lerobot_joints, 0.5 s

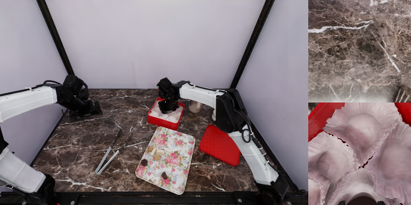R joints 42 142 125 -51 7 16, 461 -57 46, 37 15 -92, 36 -93 0, 32. L joints -9 86 64 -42 7 -22, 347 322 123, 39 -19 -90, 13 -96 26, 95. Camera -171 11 658, 76 0 -65, 0 -100 0
{"right_j1.pos": 41.6, "right_j2.pos": 142.0, "right_j3.pos": 125.4, "right_j4.pos": -50.5, "right_j5.pos": 6.7, "right_j6.pos": 16.0, "right_grip.pos": 33, "left_j1.pos": -9.1, "left_j2.pos": 86.4, "left_j3.pos": 63.9, "left_j4.pos": -42.3, "left_j5.pos": 6.9, "left_j6.pos": -21.7, "left_grip.pos": 100}

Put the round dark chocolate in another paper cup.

{"right_j1.pos": 41.6, "right_j2.pos": 142.1, "right_j3.pos": 125.6, "right_j4.pos": -50.7, "right_j5.pos": 7.0, "right_j6.pos": 16.0, "right_grip.pos": 49, "left_j1.pos": -9.1, "left_j2.pos": 86.4, "left_j3.pos": 63.9, "left_j4.pos": -42.3, "left_j5.pos": 6.9, "left_j6.pos": -21.7, "left_grip.pos": 100}
